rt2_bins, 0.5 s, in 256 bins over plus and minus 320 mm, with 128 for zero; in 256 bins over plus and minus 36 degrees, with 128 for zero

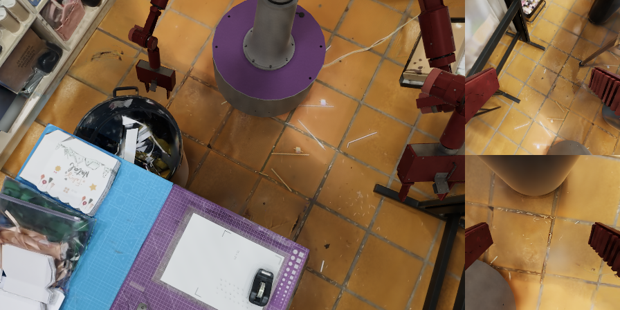R 423 -399 -443, 31 0 -95, 3 -100 1, 92. L 643 557 177, 52 21 -83, 38 -93 0, 92. Base. Camera 894 138 1062, -20 -7 -98, -34 94 0

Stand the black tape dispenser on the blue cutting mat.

0 128 128 128 128 128 128 0 128 128 128 128 128 128 0 132 128 122
